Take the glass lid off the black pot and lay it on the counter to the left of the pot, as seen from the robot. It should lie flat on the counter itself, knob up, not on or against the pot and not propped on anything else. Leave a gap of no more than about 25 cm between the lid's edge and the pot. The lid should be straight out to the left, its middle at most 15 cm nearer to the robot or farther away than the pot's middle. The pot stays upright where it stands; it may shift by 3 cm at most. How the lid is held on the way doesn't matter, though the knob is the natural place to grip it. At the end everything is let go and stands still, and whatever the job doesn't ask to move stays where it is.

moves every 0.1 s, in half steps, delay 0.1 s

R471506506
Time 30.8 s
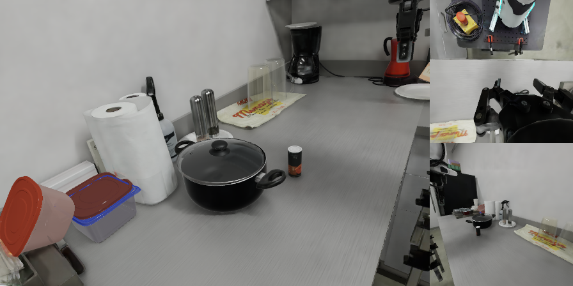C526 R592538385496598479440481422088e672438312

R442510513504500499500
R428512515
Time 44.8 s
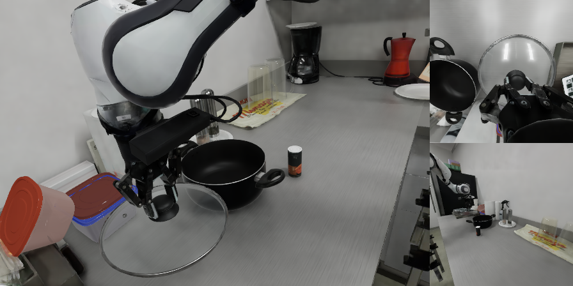C526 R465581346506600497438502422047e574473338

R482564484506504497490
R483572492506502499490
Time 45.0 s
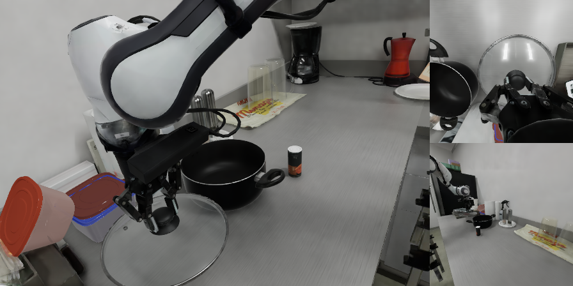C526 R465587343508600497438503422047e572476337

R484578498506502499490
R486566500506502499490
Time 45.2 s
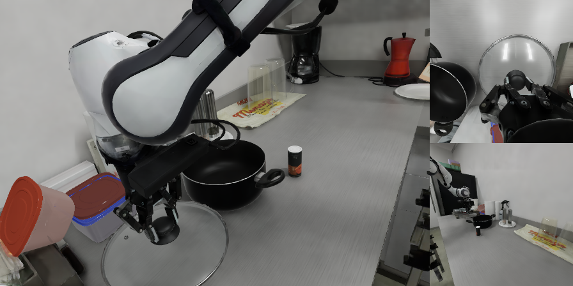C526 R464592342508600497438503422047e570480337

R486562500506502499490
R488552500506502499490
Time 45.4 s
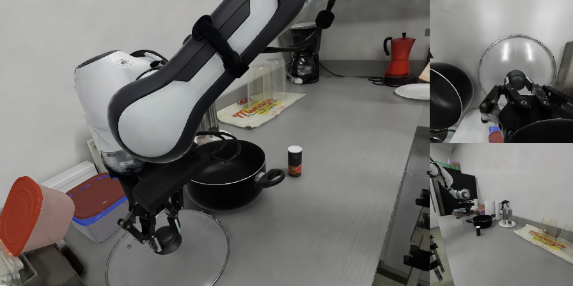C526 R464597342508600497438503422047e569483337

R488544502506502499490
R490538503506502499490
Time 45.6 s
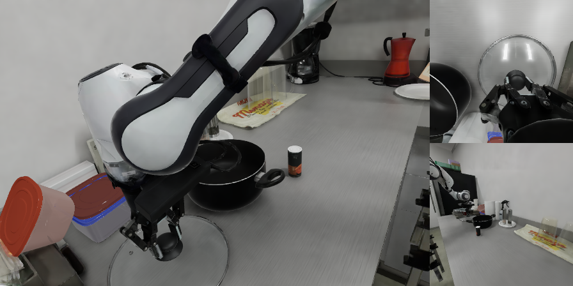C526 R464601342508600497438503422047e568486337

R490532503508502499490
R492526503508502499490
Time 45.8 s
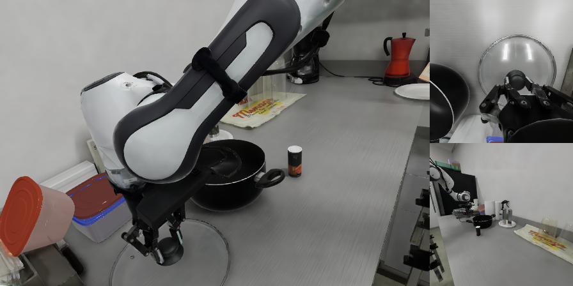C526 R464604342508600497438503422047e567488337

R492524503508502499490
R492522503506502499490
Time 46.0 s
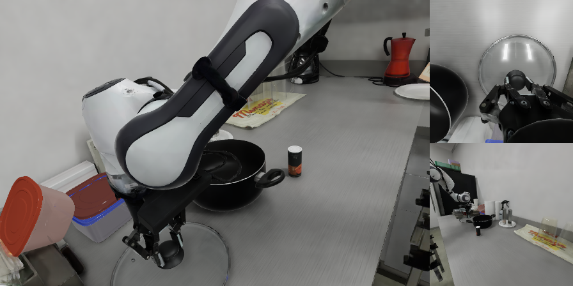C526 R463606342508600497438503422047e566489337

R493520505506502499490
R493520505506502499490
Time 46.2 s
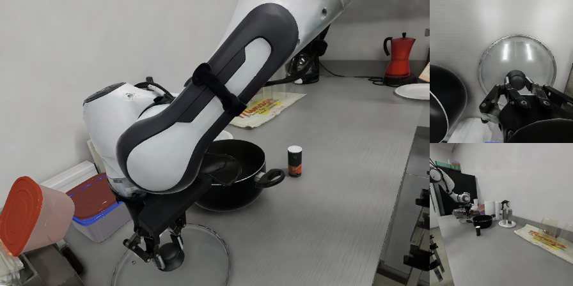C526 R463608342508600497438503422047e566490337

R493516505506502501490
R493510505506502501490
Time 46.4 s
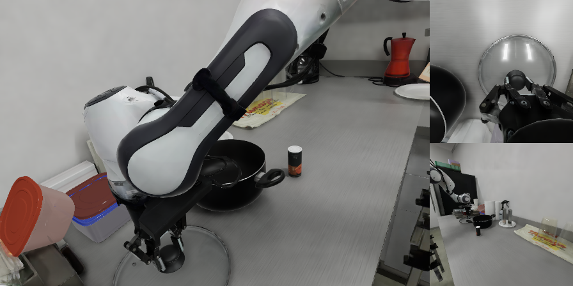C526 R463609342508600497438503422047e566491337

R495506505506502499490
R495506505506502499490
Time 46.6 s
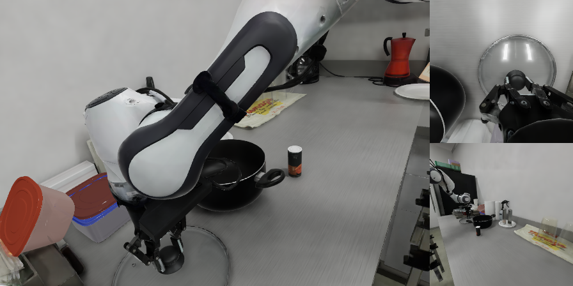C526 R463610342508600497438503422047e566491337

R497506506506502499490
R498504504506502499490
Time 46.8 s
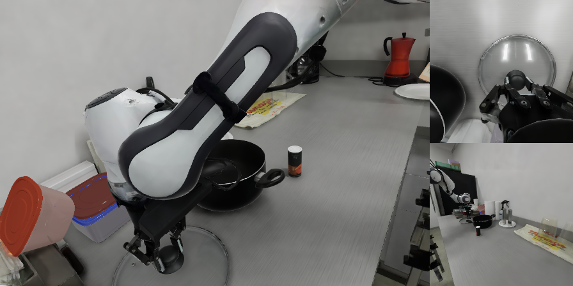C526 R463610342508600498438503422047e566491337

R500504502
hold
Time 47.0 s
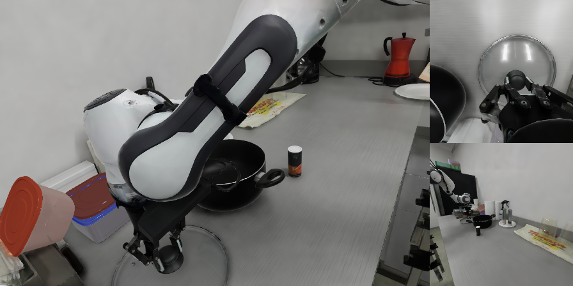C526 R462610342507600499437504422047e566492337

hold
hold
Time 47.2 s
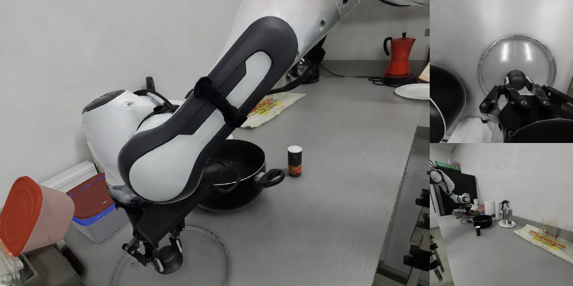C526 R462610342507600500437505422047e565492336

hold
hold
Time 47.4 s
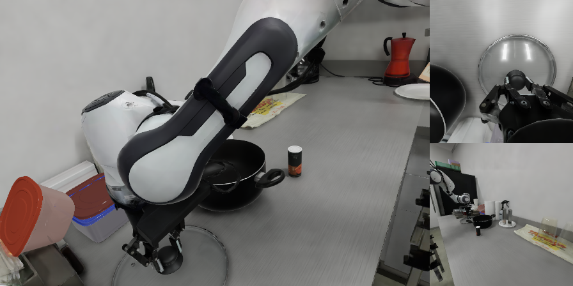C526 R462610342507600500437505422047e565492336

hold
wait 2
R502498498500500500519
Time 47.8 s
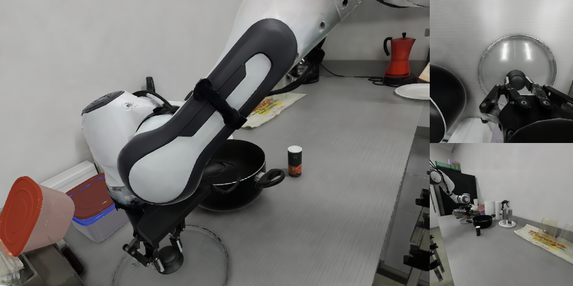C526 R462610342508600500437505423047e565493336

R502498498500500500519
R502498498500500500519
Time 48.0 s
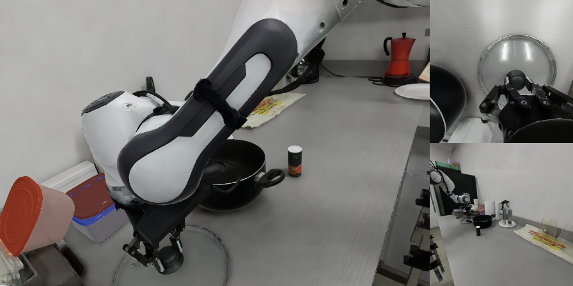C526 R462610342508600500437505423050e565493336

R504500499500500498513
R506502499
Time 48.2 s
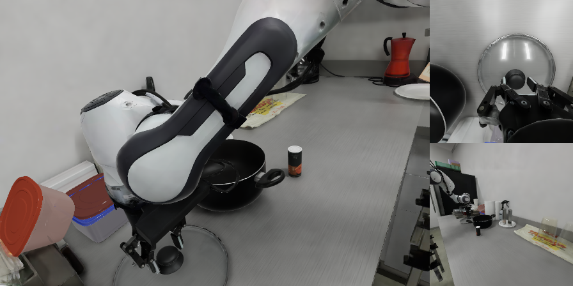C526 R462610342508600500437505422064e565493336

R506502501
R504502501
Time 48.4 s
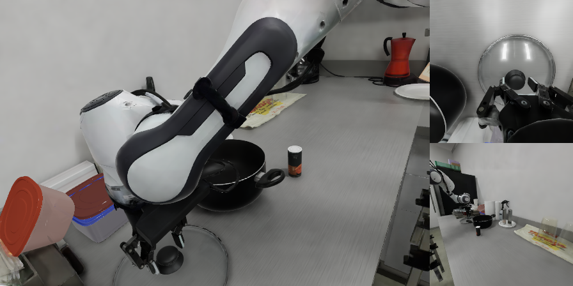C526 R462610342508600500437505422066e565493336

hold
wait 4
R500476500500500500514
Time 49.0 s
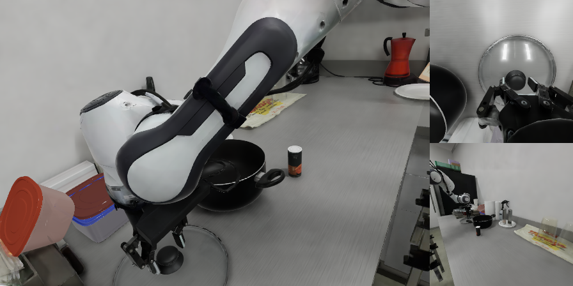C526 R462610342509600500437506423066e565493336

R500452500500500500514
R500408500499500506519
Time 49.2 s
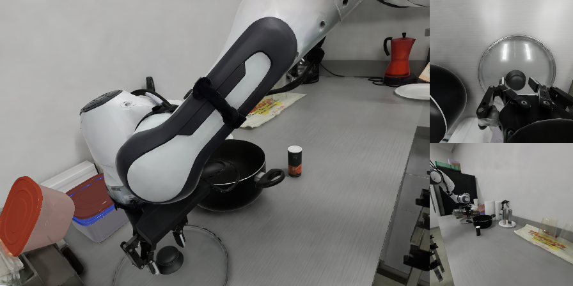C526 R462609342509600500437506423073e565492336

R502370500499500510510
R508352499498500512508
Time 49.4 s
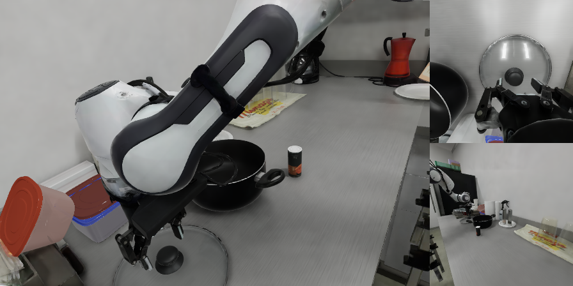C526 R461604342507600501437505423083e566489336

R518348498498500512500
R525394495497500508500
